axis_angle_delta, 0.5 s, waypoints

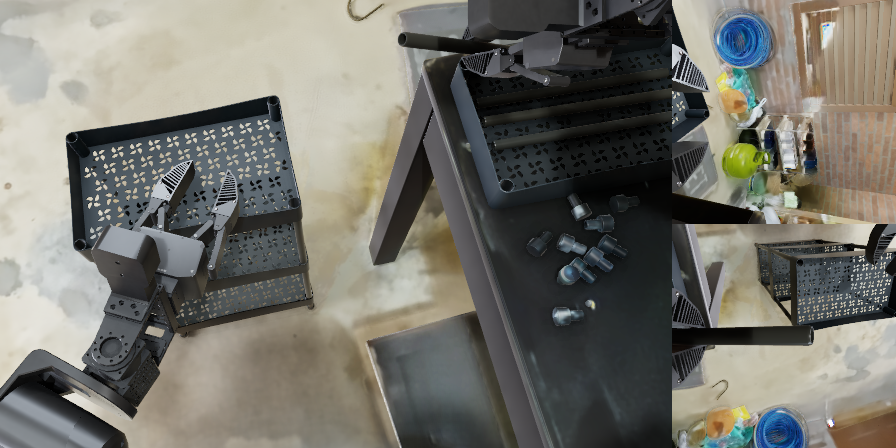R 513 -191 937, 42 35 -84, 90 -6 42, 13. L 473 106 793, 91 -37 -21, -37 -93 0, 42. Camera 147 -4 1467, 35 -4 -94, -12 -99 0

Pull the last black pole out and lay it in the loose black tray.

right position: -2.5 -14.8 -6.9; rotation: -0.85 0.53 0.03 32.1; gripper: 0.0
left rotation: -0.85 -0.23 0.48 0.1; gripper: 4.2
